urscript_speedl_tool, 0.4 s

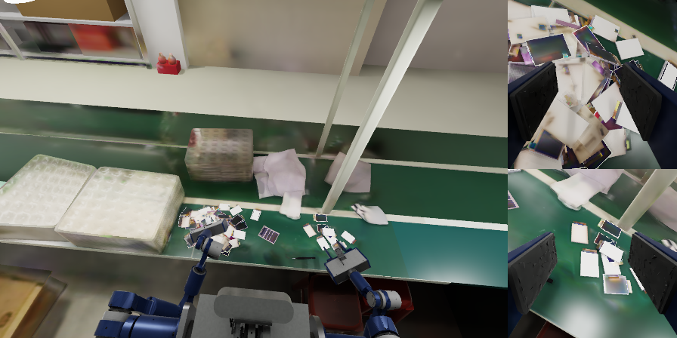R 385 1050 440, -13 55 82, 89 -31 34, 58. L -166 1102 575, 5 75 65, 93 -26 24, 51. Camera 1227, 2 76 65, 100 -3 0

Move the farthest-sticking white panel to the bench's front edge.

speedl(in_tool([0.000, 0.000, 0.000, 0.00, 0.00, 0.00]), a=5) # right
rq_move(87) # right
speedl(in_tool([-0.004, 0.142, 0.033, 0.28, -0.46, -0.46]), a=5) # left
rq_move(106) # left
